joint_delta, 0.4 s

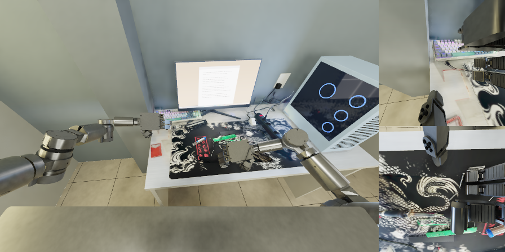R joints -77 76 -114 94 75 -70 94, 406 -255 28, 8 -27 -96, -53 -83 19, 58, tips -60 -58 142, -73 -123 140, -51 -145 139, -6 -90 64. L joints -139 -87 -157 2 -21 -75 -12, 613 196 75, 38 22 -90, 57 -82 4, 88, tips -60 65 141, -78 163 130, -56 190 129, -11 105 32. Torso joints 28. Base. Camera 57 -1 686, 69 -1 -72, 0 -100 1

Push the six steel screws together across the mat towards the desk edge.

R485495501521495503509503t500500500i500500500m500500500r500500500 L500500500500500500500502t500500500r500500500 B500500500
